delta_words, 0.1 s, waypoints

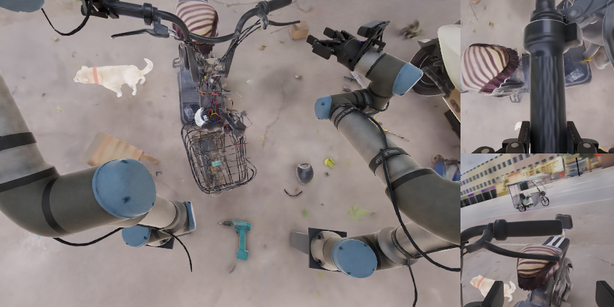R 262 518 591, -63 12 77, 77 23 59, 87. L -346 385 567, 12 91 39, -9 40 -91, 36. Camera 1457, -4 95 32, 100 5 0

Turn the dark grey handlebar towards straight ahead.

R left 1 close 1 L left 1 up 1 away 2 tipaway 0 close 36
